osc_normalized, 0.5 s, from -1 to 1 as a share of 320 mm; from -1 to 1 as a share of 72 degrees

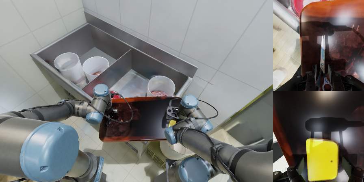R 290 -304 8, -1 0 -100, 98 -20 -1, 87. L 317 147 19, 0 0 -100, 10 -100 0, 31. Camera -85 -48 939, 56 2 -83, 6 -100 2

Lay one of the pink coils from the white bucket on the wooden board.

[0.053, 0.006, 0.141, -0.006, 0.002, -0.027, -0.66, -0.002, 0.005, 0.137, -0.001, -0.002, 0.000, -0.60]
